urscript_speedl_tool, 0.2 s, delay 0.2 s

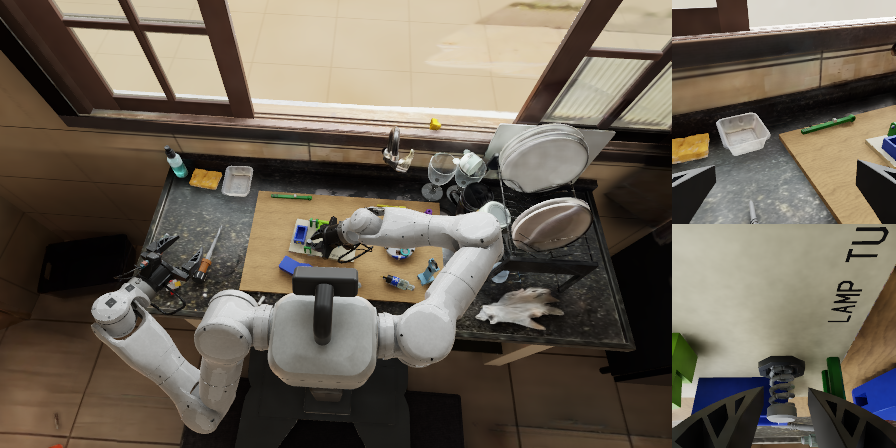R -70 1152 545, -69 72 12, -19 -1 -98, 26. L -413 993 457, 42 28 86, 90 1 -45, 90. Camera 1209, 1 88 47, 100 -1 0

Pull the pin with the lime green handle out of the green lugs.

speedl(in_tool([-0.008, 0.002, -0.089, -0.01, 0.00, 0.06]), a=5) # right
rq_move(180) # right
speedl(in_tool([0.000, 0.000, 0.000, 0.00, 0.00, 0.00]), a=5) # left
rq_move(0) # left
